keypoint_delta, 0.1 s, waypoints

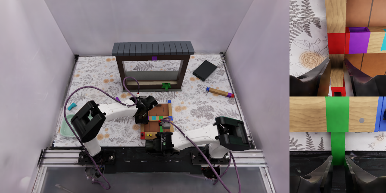R 77 922 237, 0 88 48, 100 1 -1, 18. L -35 922 374, 3 97 26, 100 -3 -1, 20. Camera 949, -2 86 51, 100 2 0

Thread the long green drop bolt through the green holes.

R498501517518497503483496504 L493505499471504496510501496
